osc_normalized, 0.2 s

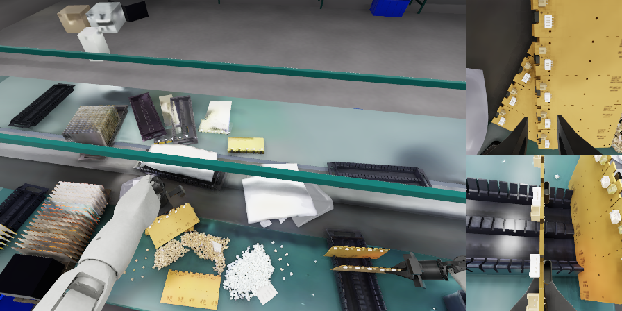R 381 -482 83, 13 76 -63, 99 -6 14, 2. L 619 353 79, 9 3 -100, -83 -56 -9, 26. Base. Camera 158 60 965, 66 0 -76, 0 -100 0

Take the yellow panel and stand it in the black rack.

[0.008, 0.006, -0.019, -0.004, -0.008, 0.017, 1.00, 0.000, 0.000, 0.000, 0.000, 0.000, 0.000, 0.40, 0.000, 0.000, 0.000]
